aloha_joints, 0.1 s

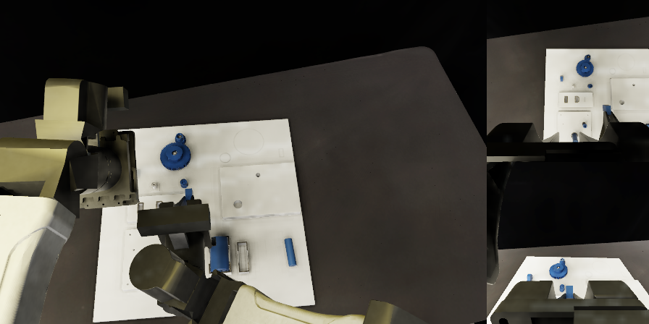R joints 50 113 64 27 57 18, 412 30 103, 97 -16 -20, -16 -99 2, 9. L joints -17 113 114 -66 -4 -7, 414 125 181, 43 -7 -90, -17 -99 0, 32. Camera 146 -1 754, 44 -11 -89, -25 -97 -1
[-0.304, 1.964, 1.994, -1.148, -0.061, -0.121, 0.43, 0.874, 1.971, 1.124, 0.467, 1.002, 0.308, 0.12]

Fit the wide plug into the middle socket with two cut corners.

[-0.323, 2.033, 2.078, -1.218, -0.063, -0.140, 0.44, 0.956, 2.026, 1.230, 0.343, 1.078, 0.408, 0.00]
